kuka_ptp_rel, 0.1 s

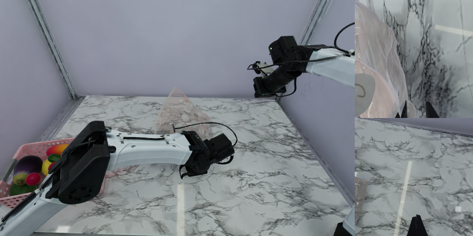R joints 11 111 104 -49 0 0, 490 -313 204, 54 10 -83, 18 -98 0, 0. L joints -66 146 121 -48 -36 19, 316 -62 32, 65 2 -76, -75 -18 -64, 24. Camera -89 2 574, 76 -1 -65, 0 -100 2

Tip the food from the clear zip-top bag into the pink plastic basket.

L: PTP_REL {A1 -0.69, A2 -0.86, A3 0.10, A4 -1.47, A5 -0.32, A6 -0.78}
L: GRIP(24.2)
